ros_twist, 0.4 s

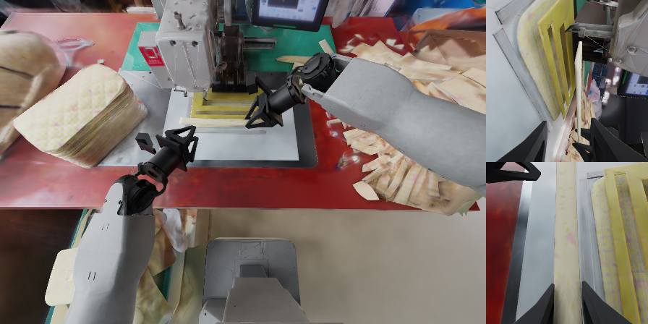R 547 38 85, -14 72 -68, 98 1 -19, 23. L 500 196 90, 86 -41 -31, 31 -8 95, 37. Camera 261 54 516, 35 0 -94, 1 -100 0

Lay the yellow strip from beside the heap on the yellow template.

right_twist: {linear: {x: 0.000, y: -0.002, z: 0.000}, angular: {x: 0.00, y: 0.00, z: 0.00}}
right_gripper: {position: 0.018}
left_twist: {linear: {x: 0.065, y: -0.026, z: -0.019}, angular: {x: 0.01, y: 0.00, z: 0.01}}
left_gripper: {position: 0.023}
